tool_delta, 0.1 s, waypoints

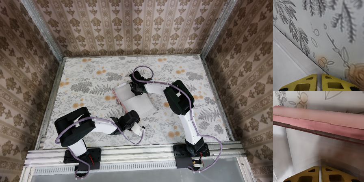R -10 921 585, -28 83 48, 39 55 -74, 0. L 16 922 348, 46 75 48, -50 66 -56, 0. Camera 935, 1 86 52, 100 -1 0

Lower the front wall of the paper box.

R502530506492501499500 L493492480497499501500
